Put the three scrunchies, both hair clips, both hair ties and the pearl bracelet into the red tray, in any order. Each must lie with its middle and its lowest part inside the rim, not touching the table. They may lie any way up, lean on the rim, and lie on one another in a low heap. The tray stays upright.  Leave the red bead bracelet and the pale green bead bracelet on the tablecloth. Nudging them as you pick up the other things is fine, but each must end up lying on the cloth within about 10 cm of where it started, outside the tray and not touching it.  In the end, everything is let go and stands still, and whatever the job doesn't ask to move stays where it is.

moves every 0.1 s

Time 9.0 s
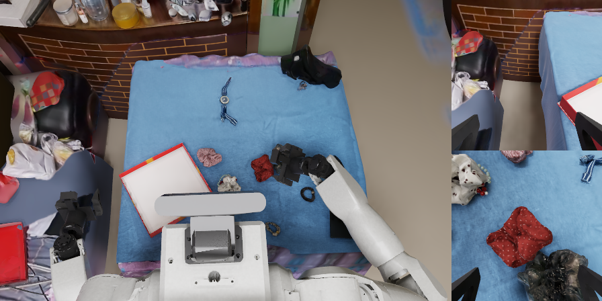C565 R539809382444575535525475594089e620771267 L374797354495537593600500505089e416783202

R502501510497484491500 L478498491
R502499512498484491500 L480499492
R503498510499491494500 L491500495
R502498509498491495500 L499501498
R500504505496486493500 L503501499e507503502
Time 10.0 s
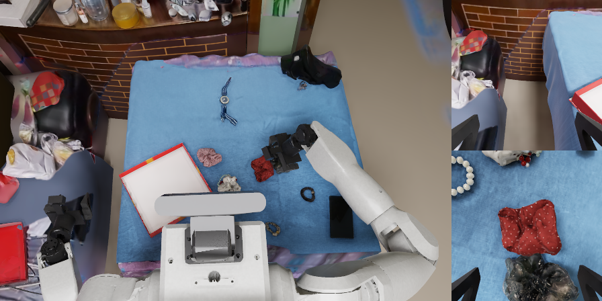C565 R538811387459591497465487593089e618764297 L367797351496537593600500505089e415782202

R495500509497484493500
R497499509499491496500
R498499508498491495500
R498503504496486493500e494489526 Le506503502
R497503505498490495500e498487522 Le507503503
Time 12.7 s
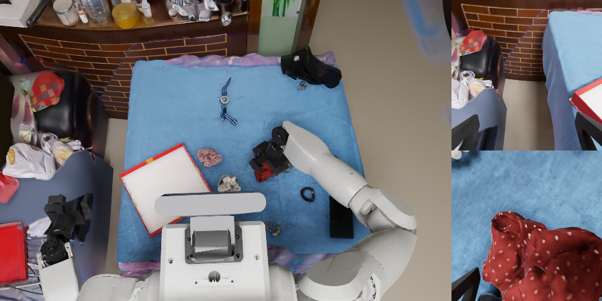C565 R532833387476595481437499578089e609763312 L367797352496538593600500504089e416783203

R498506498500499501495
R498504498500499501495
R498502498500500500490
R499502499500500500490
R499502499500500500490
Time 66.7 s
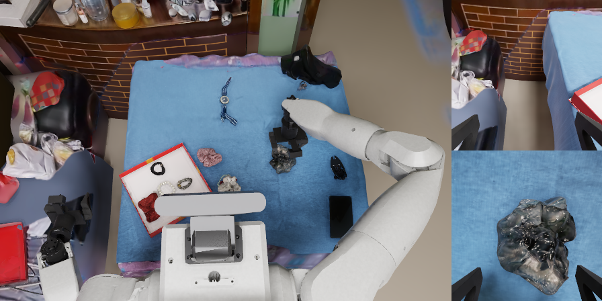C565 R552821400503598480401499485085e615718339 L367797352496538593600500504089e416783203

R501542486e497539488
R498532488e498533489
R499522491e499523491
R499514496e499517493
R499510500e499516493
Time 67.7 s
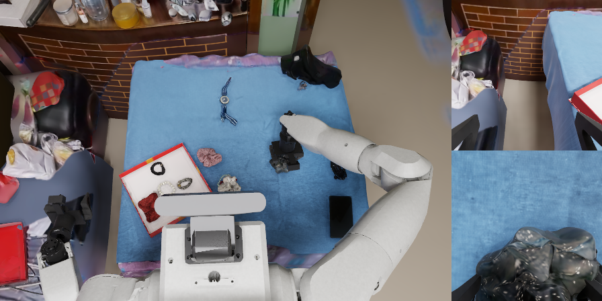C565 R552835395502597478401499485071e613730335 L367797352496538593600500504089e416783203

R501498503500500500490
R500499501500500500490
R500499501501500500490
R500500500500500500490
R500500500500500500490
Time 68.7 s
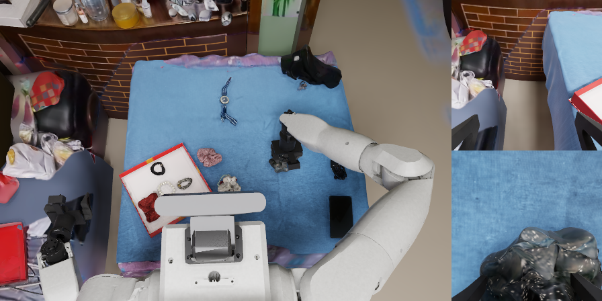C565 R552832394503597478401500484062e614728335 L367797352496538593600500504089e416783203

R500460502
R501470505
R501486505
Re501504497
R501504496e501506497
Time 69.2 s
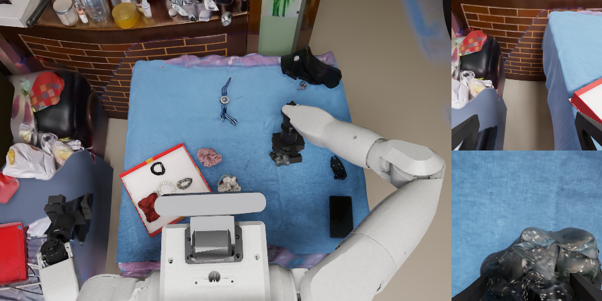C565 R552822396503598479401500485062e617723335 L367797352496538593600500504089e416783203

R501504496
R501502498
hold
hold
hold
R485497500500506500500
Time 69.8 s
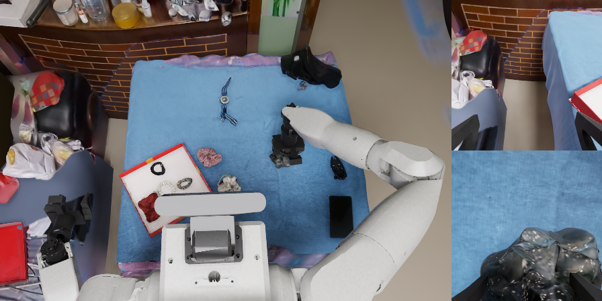C565 R552823395503598478401500487061e616725335 L367797352496538593600500504089e416783203

R470495499500513500500
R462493498500515500500e489517503
R456492498500513501500e487525501
R457496494499515501500
R460505487498514501500
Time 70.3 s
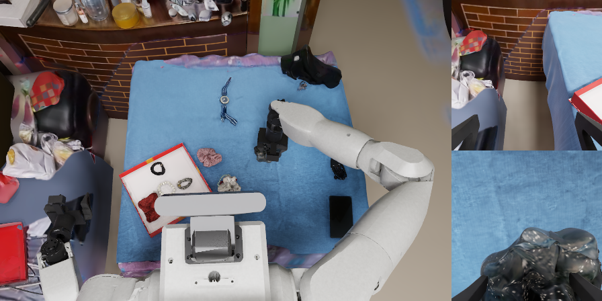C565 R535818396496598480401499514061e611730337 L367797352496538593600500504089e416783203

R461503489498514500500e485522502
R461496495499514500500e484523502
R458497494499514501500
R459501490499514501500
R459498493499514501500
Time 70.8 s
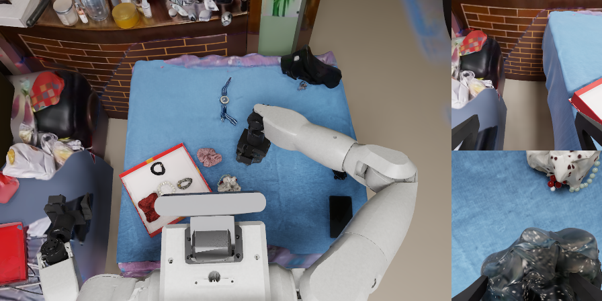C565 R519817393492598481407500538061e605737338 L367797352496538593600500504089e416783203

R460495495499514501500
R459494496500516501500
R459495495500517501500
R459499494499514500500
R459501494499512500500
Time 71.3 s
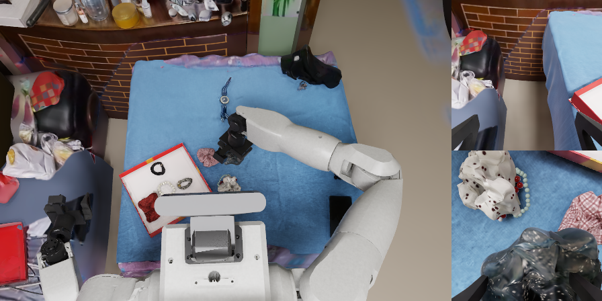C565 R499814391486598485424499564061e596742342 L367797352496538593600500504089e416783203

R457500494500511501500e474518505
R458501495500513501500e475520502
R460505494499515501500
R460507493499515500500
R460506494499514500500
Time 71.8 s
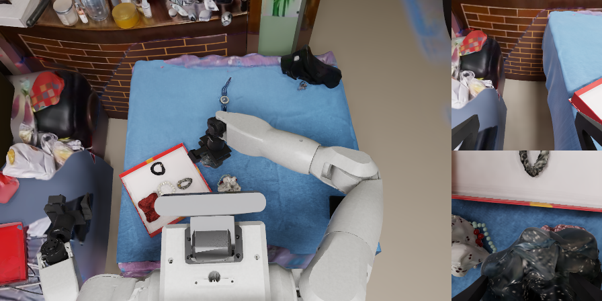C565 R480815389482598489443499582061e584749344 L367797352496538593600500504089e416783203

R458503495500514501500
R458502496500515501500
R459504494499515501500
R459505494499514501500
R459505493499514501500
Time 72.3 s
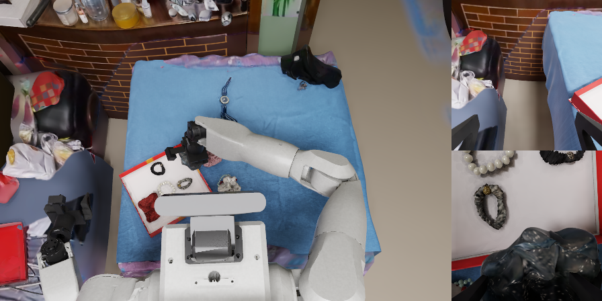C565 R461816389479598495468498595061e570756344 L367797352496538593600500504089e416783203

R458504493499515501500
R463511493499512501500e465523490
R470517493499509500500e469524487
R479520492499507500500
R487519493499503500500
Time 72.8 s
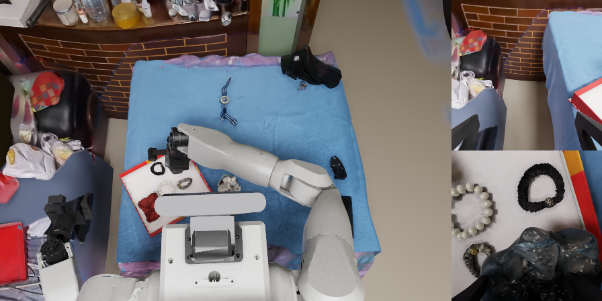C565 R447821386477597499485498599061e556764340 L367797352496538593600500504089e416783203

R495517495
R499514500
R499511501
R499509500
R498509498e494509492
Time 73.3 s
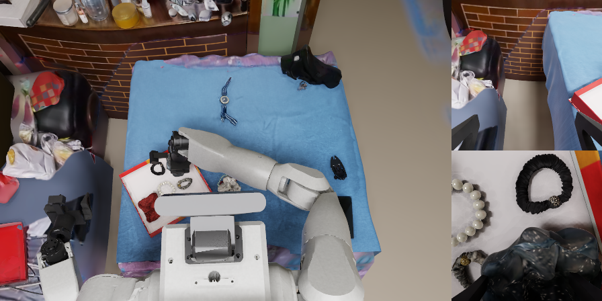C565 R448827388478598499487498599061e555767338 L367797352496538593600500504089e416783203

R497508498e493510491
R496510496
R497509495
R498505497499500500529
R498502498500500500529
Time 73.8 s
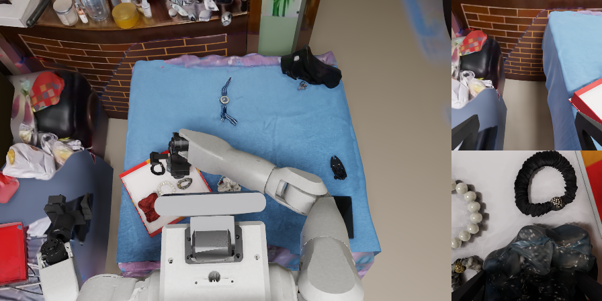C565 R447829387478597499487498599079e554770335 L367797352496538593600500504089e416783203

R498501499500500500518
R498501498
R498501498
R498501498
R499501499
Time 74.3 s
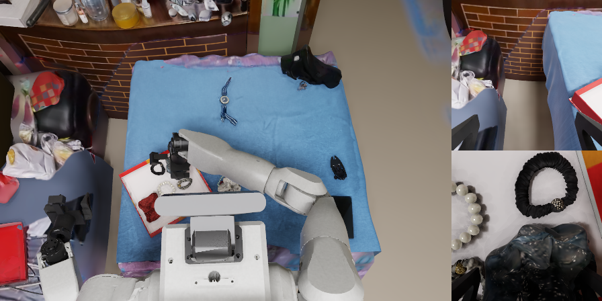C565 R447829387478597499487498599089e553769336 L367797352496538593600500504089e416783203

hold
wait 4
Re505489510
Re509479520
R502496502e510471525
R503492510e510467527
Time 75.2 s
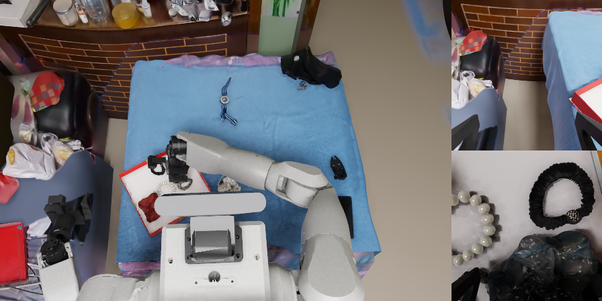C565 R445830385476597497486500599089e555764340 L367797352496538593600500504089e416783203

R504496509e509464528
R504502502e507463527
R504503500e505461526
R505503501e503458527
R505499505e501455527
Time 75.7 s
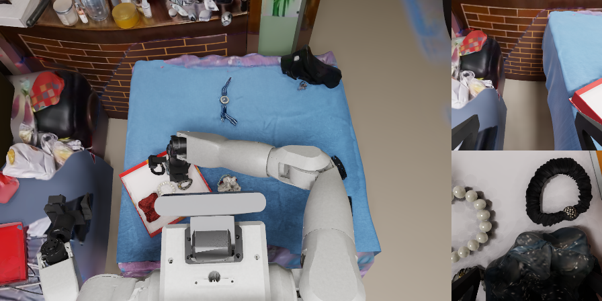C565 R446831385478597497485499599089e556751350 L367797352496538593600500504089e416783203

R503498505e498452527
R504500504e495450527
R503501501e491450525
R503501501e492461519
R504500503
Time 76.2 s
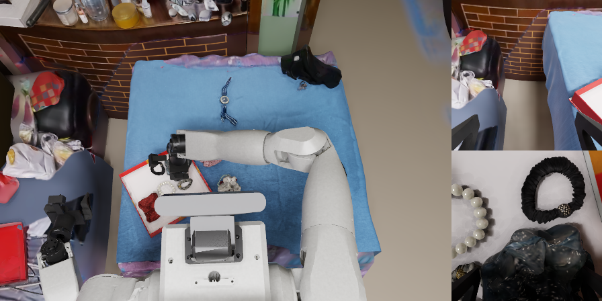C565 R446830386478598498485499599089e554737358 L367797352496538593600500504089e416783203

R505502502
R506505499
R505505498
R501501499
hold
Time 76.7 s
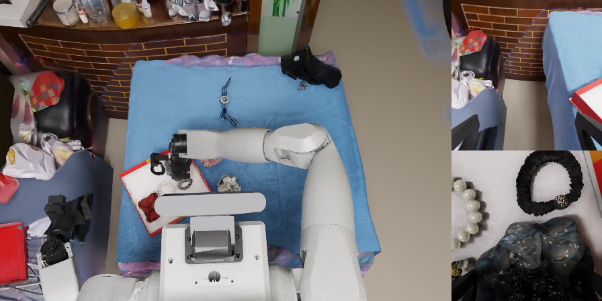C565 R447830387478598499487499599089e554733359 L367797352496538593600500504089e416783203

hold
hold
R501502499
R501502498
R500501499
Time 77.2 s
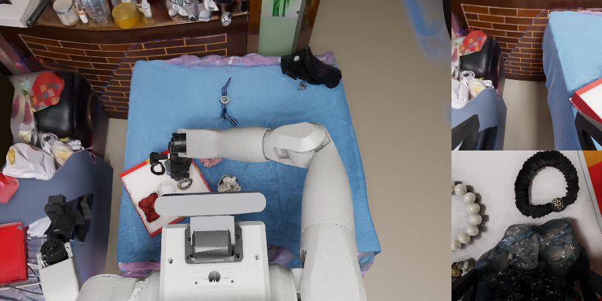C565 R447830387478598499487499599089e554733359 L367797352496538593600500504089e416783203

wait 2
R502479499
R505458499
R515456501500503501500e530492498
R528465509502507501500e540503492
R542491504501510500500
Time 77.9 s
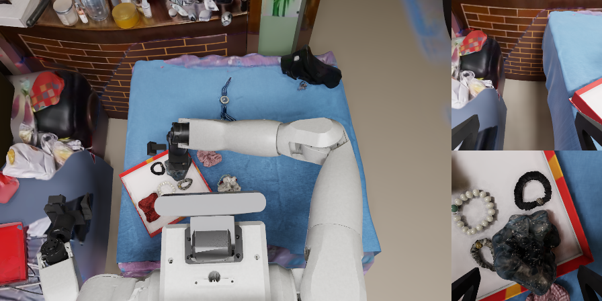C565 R450811388475597502492496600089e564728360 L367797352496538593600500504089e416783203

R550511492498510498500
R544510489498510499500
R541502495499510500495
R539495501501509501495
R538493504502509501500
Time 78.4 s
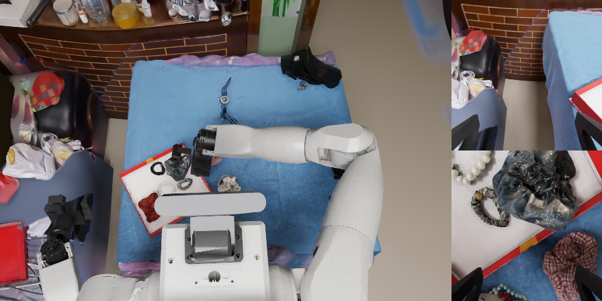C565 R471815385476597504508498600084e583728354 L367797352496538593600500504089e416783203

R543499501500510500500
R543500499500509500500
R541500498500509500500
R541501497500509500500
R540500497500509501500
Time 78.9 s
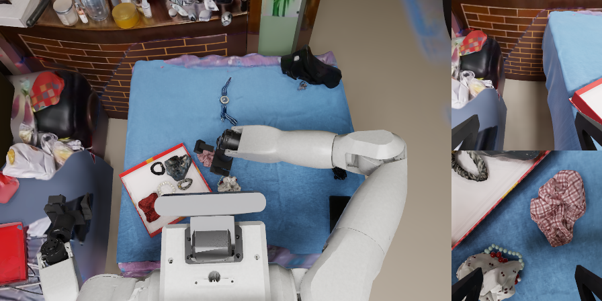C565 R489814385477597509524496597084e599726347 L367797352496538593600500504089e416783203

R541502496499509501500
R541503496499509500495
R541503497500510500495
R540502496500511501500
R541503494500510501500
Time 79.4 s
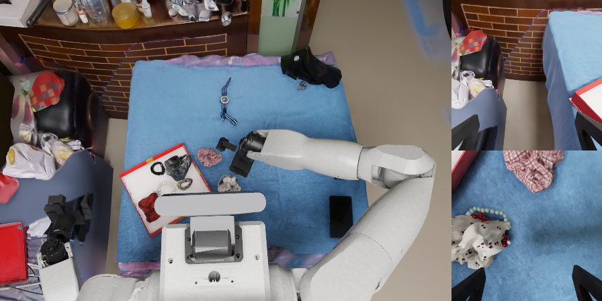C565 R508814385477596514539497592079e614727336 L367797352496538593600500504089e416783203

R542504494500510500500
R541503495499510500500
R540502496499509501500
R540502497500509501500e524502468
R541502497500510500500e523502468
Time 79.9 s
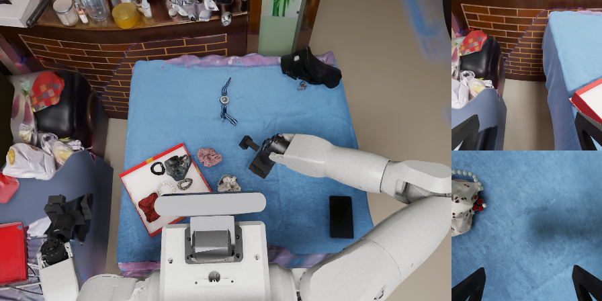C565 R526813385477596518554497584079e627726323 L367797352496538593600500504089e416783203

R542505493500510500500
R542506491499509500500
R541504493499510500500
R541502496500510500495
R541501496500509500495
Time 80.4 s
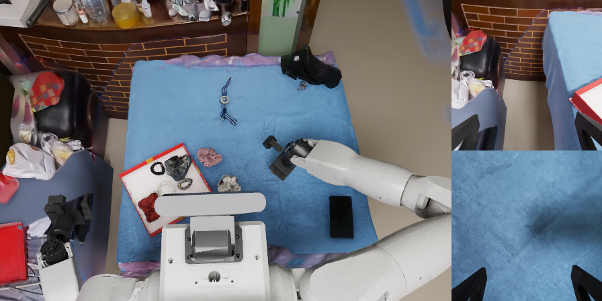C565 R545815383480596521566497575076e636723310 L367797352496538593600500504089e416783203

R541502495500509500500
R541502496500510500500
R541502496500510500500
R541502495500510501500
R541501496500510500500e511495472
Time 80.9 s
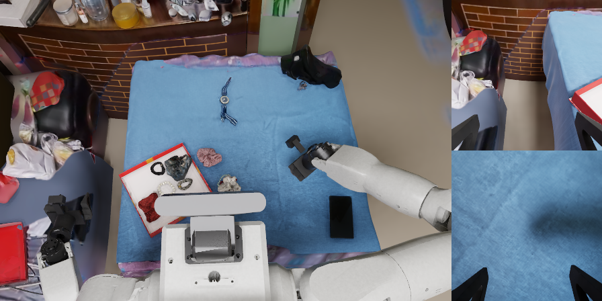C565 R563815383482595525577498563074e643719299 L367797352496538593600500504089e416783203

R542502495500510500500e510495473
R543505493500510500500
R544507490499509500500
R543504493499509500500
R541502496500510500500
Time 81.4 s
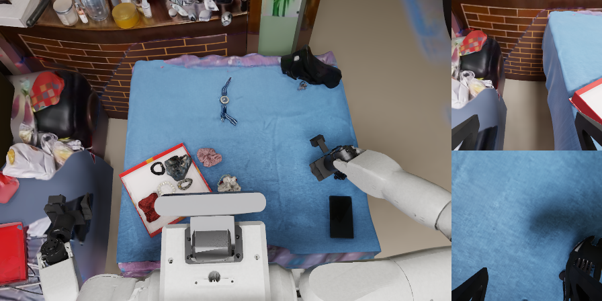C565 R582815382485595528586499550074e647716288 L367797352496538593600500504089e416783203

R538502496500509500500
R533502495500508500500
R528501496500506500500
R522501497500505500500
R518501498500504500500
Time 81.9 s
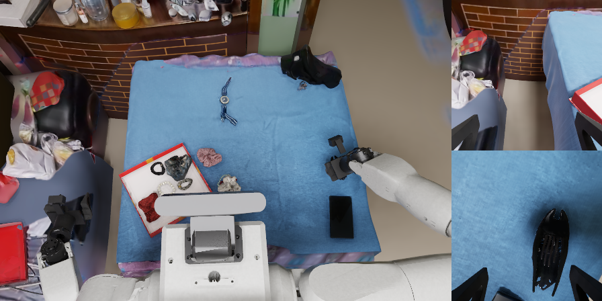C565 R594816381488595530591499541074e649712282 L367797352496538593600500504089e416783203

R514501498499503500500
R510501498
R508500498500502500495
R509500498500502500495
R511501498
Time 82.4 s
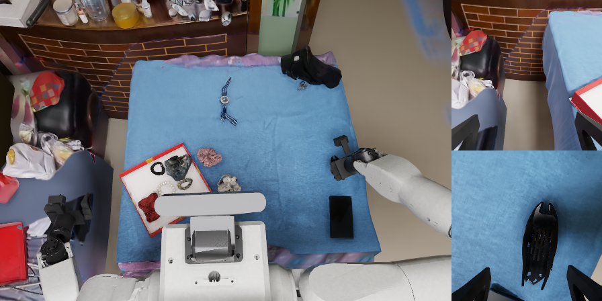C565 R598816381488595529593500538069e649712281 L367797352496538593600500504089e416783203

R511501499500502500500
R511500499500503500500
R507500498
R505500498
R503501499
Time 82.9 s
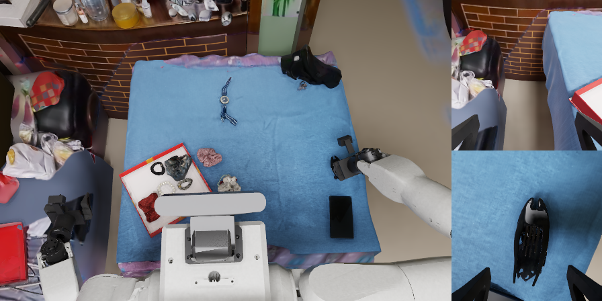C565 R601816381489595530593500536069e650711280 L367797352496538593600500504089e416783203

R502501499
R502501499
R502500499
R502500499
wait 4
R500514504500504500500
R500529508500508500500
R497538510500505499500
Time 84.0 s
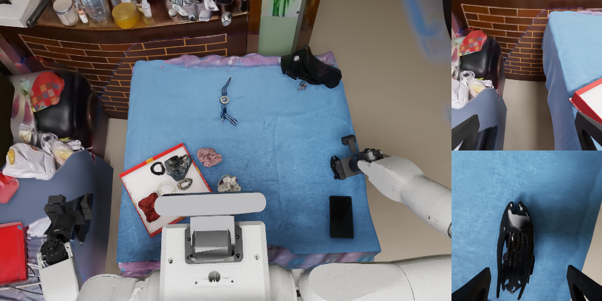C565 R604822384493594532596498528069e649713282 L367797352496538593600500504089e416783203

R489540508
R490527506
R495515505
R498510504
R500510504
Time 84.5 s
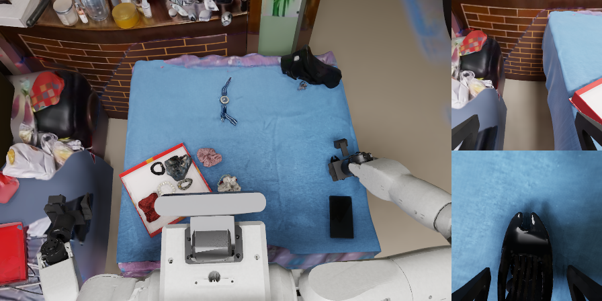C565 R601832386492595531596499528069e646719288 L367797352496538593600500504089e416783203

R498509503
R495507502e497510501
R496504501500499500495e498508499
R497505496499499500495
R498506493498499500490
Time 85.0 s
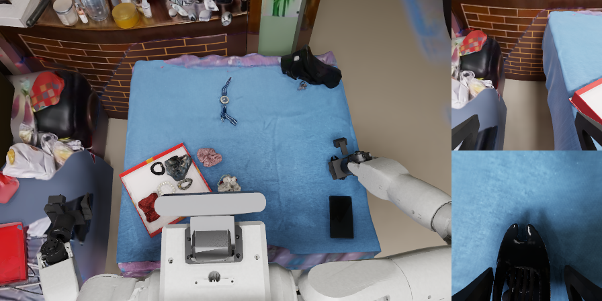C565 R601834387492594532596499528063e645722289 L367797352496538593600500504089e416783203

R498504497499499500490
R499501500500499500490
R499500500500500500490
R499500500500500500490
R499500500500500500490
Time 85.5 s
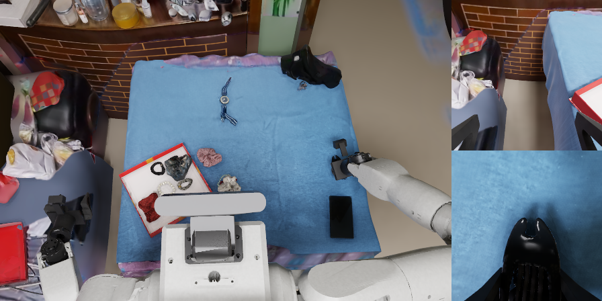C565 R601834387492595531596499528043e645722289 L367797352496538593600500504089e416783203

R499500500500500500490
R499500500500500500490
R499500500500500500495
R500500500500500500495
R500493500500500500495
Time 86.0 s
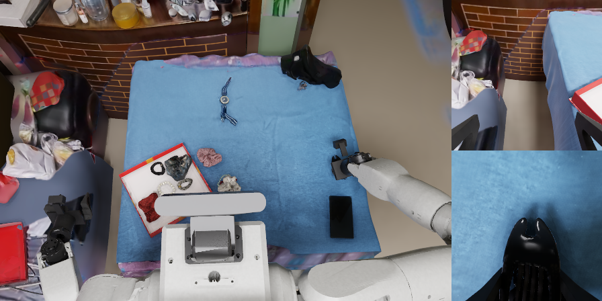C565 R601834387492595531596499528043e646721288 L367797352496538593600500504089e416783203

R500486500500500500505
R500472500
R503458502
R506467505
R506485504
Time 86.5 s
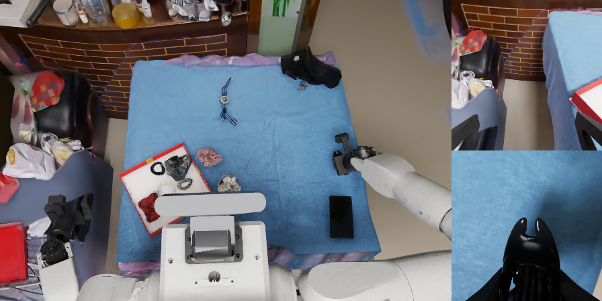C565 R600822387492595532596499529043e647717285 L367797352496538593600500504089e416783203

R504499499
R500503497
hold
hold
hold
R485498498500493500500
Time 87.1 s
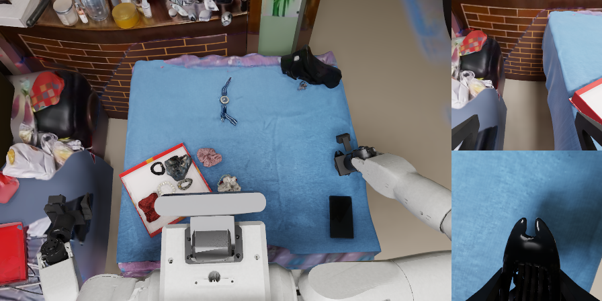C565 R601823386492595531596498530043e647717285 L367797352496538593600500504089e416783203

R470496495500486500500
R461494495500483500500
R460495495500483501500
R463493498501483500500
R464493497501484500500
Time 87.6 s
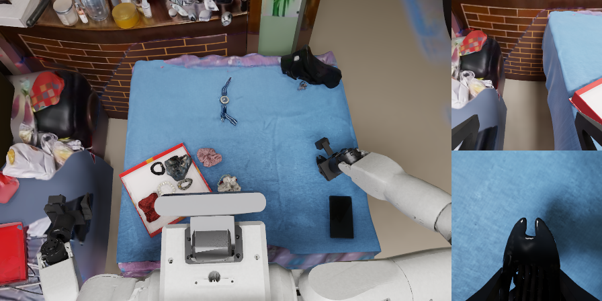C565 R583821382483595527583499555043e646718288 L367797352496538593600500504089e416783203

R462493497500484500500
R462494496500483500500
R462493497501483500500
R463493497501483500500
R463493497501483500500
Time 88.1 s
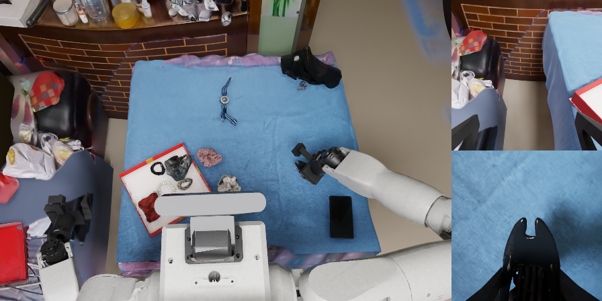C565 R565820378476595520563500577043e644721294 L367797352496538593600500504089e416783203

R462492498501484500500
R461492498501484500500
R461492498501483500500
R462493498501483500500
R462493498502483500500
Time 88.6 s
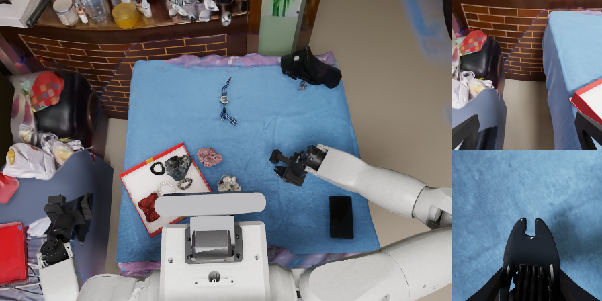C565 R547818374472595512538500592043e639723303 L367797352496538593600500504089e416783203

R462492498502483500500
R461492497501483500500e487511520
R461491498501483501500e486513520
R461495496501484501500
R462499490499483500500
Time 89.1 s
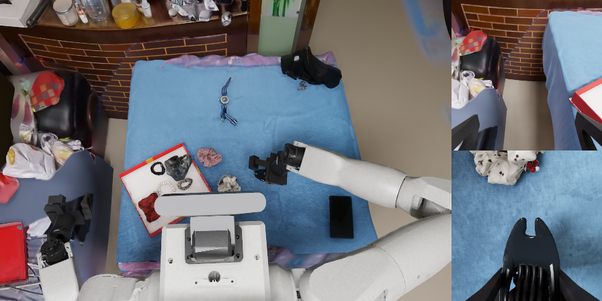C565 R530816370470595503510500600043e633727313 L367797352496538593600500504089e416783203

R462495494501483500500
R460490500502482501500e480509525
R461489502503481500500e478511525
R461495497501482500500
R462501491499483500500
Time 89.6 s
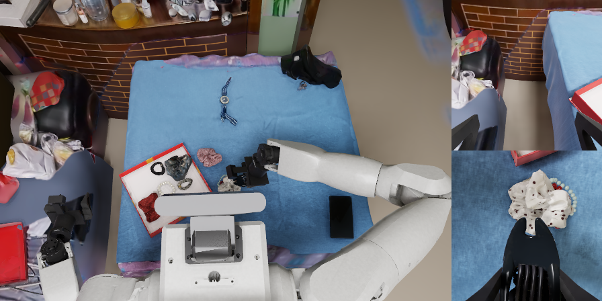C565 R511813365470595493478500598043e622731325 L367797352496538593600500504089e416783203

R462499494500484500500
R461494500502485501500e473514521
R460494501502484501500e471517520
R460500495501484501500
R463506488499483499500
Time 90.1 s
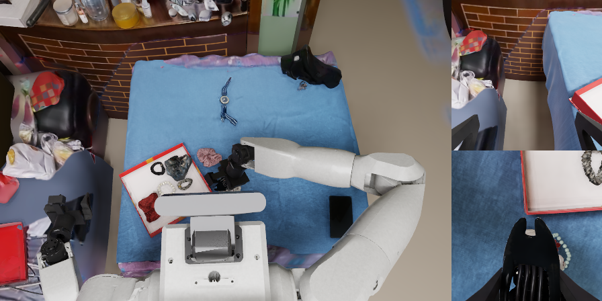C565 R493813362473595485452500588043e608736336 L367797352496538593600500504089e416783203

R462501492500483500500
R461496498502483500500e465513518
R460494502503483501500e464516516
R459500495500483501500
R463507488499483499500
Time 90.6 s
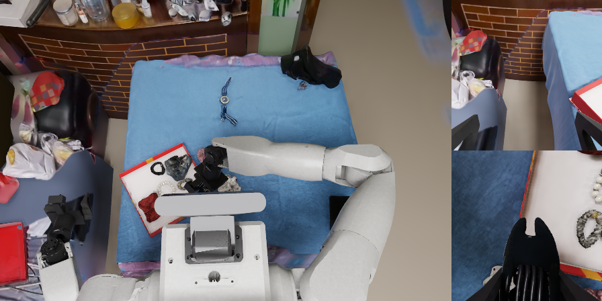C565 R476813358478595478428500569043e591741345 L367797352496538593600500504089e416783203

R462503492501483500500
R461498497501483501500e460513511
R461496500502483500500e458515509
R459501496501484501500
R465509488499481500500
